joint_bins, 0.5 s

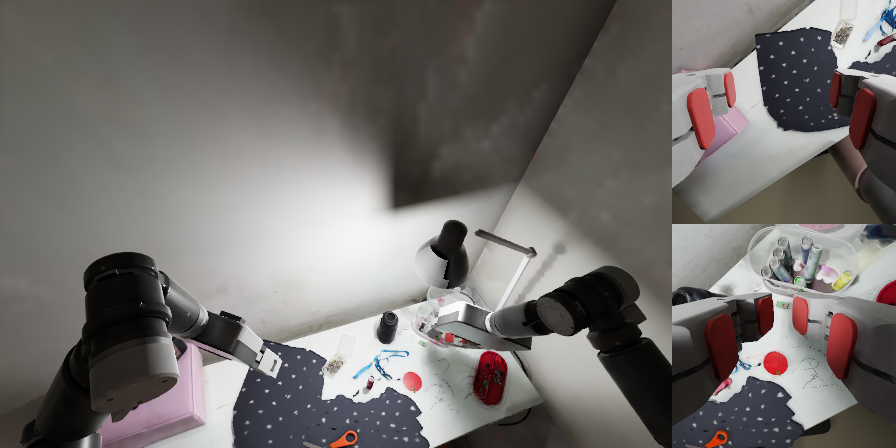R joints -74 65 70 -102 26 87 43, 442 -284 117, 36 8 -93, -32 -92 -20, 24. L joints -104 -112 157 -116 7 133 -44, 339 171 238, 20 -7 -98, -37 -93 -1, 106. Torso joints 265. Base. Camera 77 -1 905, 69 -2 -72, -1 -100 1

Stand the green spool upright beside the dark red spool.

133 133 138 152 127 120 130 58 128 128 128 128 128 128 128 251 128 128 128 128
